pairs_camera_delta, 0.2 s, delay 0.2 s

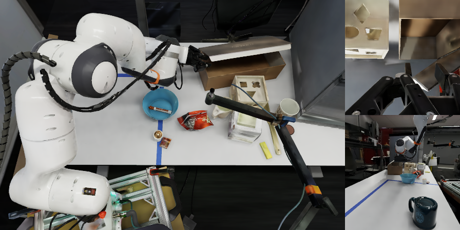R 163 -249 1030, 85 4 53, -22 -88 42, 40. Camera 1012, 0 -45 -89

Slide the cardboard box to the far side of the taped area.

position x=-3 y=+1 z=-9 rotation rx=-1.4 ry=+0.1 rz=+0.6
